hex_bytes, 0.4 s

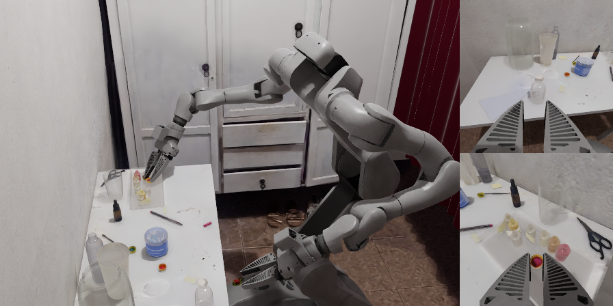R -319 1264 1677, -46 71 -53, -75 1 66, 24. L 47 1161 1051, -83 55 1, 1 0 100, 41. Base. Camera 1299, 0 56 83, 100 0 0

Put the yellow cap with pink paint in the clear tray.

7F88238E07FE8127F3B08800800800800800800A55800800800
